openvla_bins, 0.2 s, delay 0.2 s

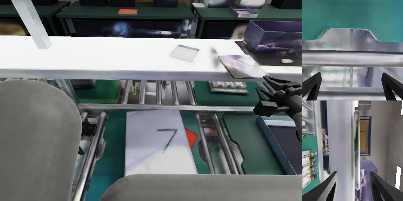R 374 -56 498, -31 -67 67, 1 -71 -71, 45. L -292 190 657, 28 68 68, -1 71 -70, 85. Base. Camera 666, 1 -70 -71

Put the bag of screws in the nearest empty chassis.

122 115 137 127 128 128 87 128 128 128 128 128 128 243 128 128 128
